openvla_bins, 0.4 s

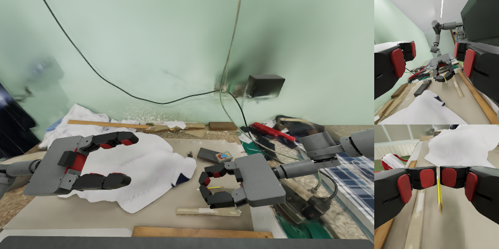R 46 266 529, -92 31 25, 5 -54 84, 1. L -179 97 382, 98 -13 -13, 5 86 -51, 106. Base. Camera 597, 0 -82 -58

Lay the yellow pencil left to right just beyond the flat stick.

128 138 136 129 127 128 0 128 128 128 128 128 128 255 128 128 128
